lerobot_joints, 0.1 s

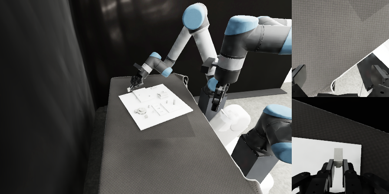R joints -213 -60 126 -187 -50 -47, 626 -303 73, 68 33 -66, 44 -90 0, 11. L joints -204 -118 116 -88 -90 17, 325 253 311, 0 0 -100, -66 -75 0, 85. Camera 672 709 696, -12 -81 -57, -99 15 -1
{"right_j1.pos": -212.5, "right_j2.pos": -60.2, "right_j3.pos": 125.8, "right_j4.pos": -186.5, "right_j5.pos": -50.2, "right_j6.pos": -46.9, "right_grip.pos": 13, "left_j1.pos": -204.2, "left_j2.pos": -117.5, "left_j3.pos": 116.0, "left_j4.pos": -88.4, "left_j5.pos": -89.7, "left_j6.pos": 17.0, "left_grip.pos": 100}

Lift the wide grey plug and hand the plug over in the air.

{"right_j1.pos": -212.2, "right_j2.pos": -62.5, "right_j3.pos": 124.6, "right_j4.pos": -170.8, "right_j5.pos": -47.2, "right_j6.pos": -63.6, "right_grip.pos": 1, "left_j1.pos": -204.2, "left_j2.pos": -117.5, "left_j3.pos": 116.0, "left_j4.pos": -88.4, "left_j5.pos": -89.7, "left_j6.pos": 17.0, "left_grip.pos": 100}
